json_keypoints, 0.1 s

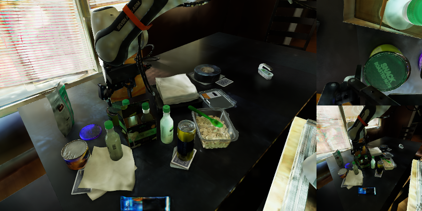R 699 98 116, 0 0 -100, 24 97 0, 88. Camera 178 490 560, 51 -62 -60, -79 -61 -4
{"arm": {"points": [699.4, 98.2, 235.9, 686.2, 45.8, 116.0, 712.2, 150.2, 115.8]}}

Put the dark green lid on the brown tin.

{"arm": {"points": [698.9, 99.1, 211.7, 685.0, 46.5, 92.0, 711.3, 150.9, 91.5]}}
